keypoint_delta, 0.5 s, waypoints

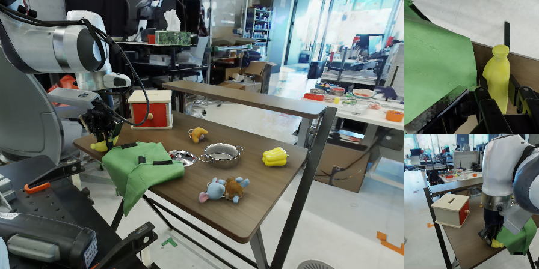R -280 306 616, 0 100 0, -93 0 36, 28. Camera 325, 1 40 92, 100 -3 0

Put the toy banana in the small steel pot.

R601420483472500510525500489
